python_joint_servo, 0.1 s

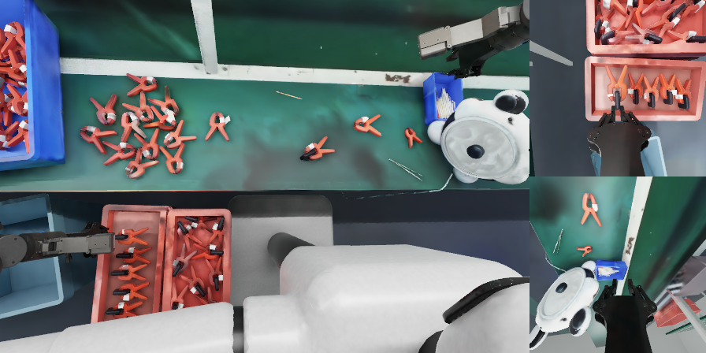R joints 129 40 -134 -94 24 33 68, 468 -292 196, 16 -19 -97, 98 13 14, 26. L joints -35 98 104 -74 -8 -45 -27, 82 545 -85, 0 -37 -93, -100 1 0, 10. Camera 150 195 718, 13 -10 -99, -2 -99 10
right.servo_j([2.246, 0.704, -2.344, -1.635, 0.422, 0.569, 1.195])
right.gripper.move(0.026)
left.servo_j([-0.604, 1.712, 1.809, -1.289, -0.147, -0.785, -0.470])
left.gripper.move(0.010)

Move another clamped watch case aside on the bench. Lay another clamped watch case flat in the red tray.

left.servo_j([-0.597, 1.683, 1.822, -1.249, -0.135, -0.792, -0.452])
left.gripper.move(0.000)
